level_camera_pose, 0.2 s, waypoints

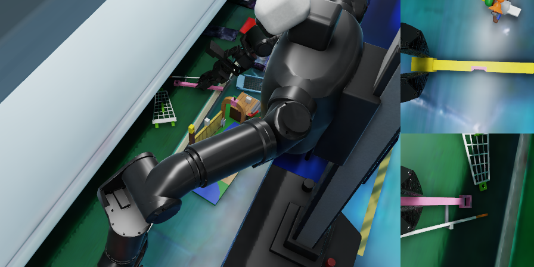R -10 1244 1085, -67 73 11, 16 0 99, 13. L -196 1250 272, -2 100 1, -34 0 -94, 20. Camera 1265, 0 83 56, 100 0 0
R498811521433573511516500599013 L451813318498600501466500406020

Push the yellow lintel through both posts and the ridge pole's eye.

R498811521433573511516500599000 L451812318497600501466500406007
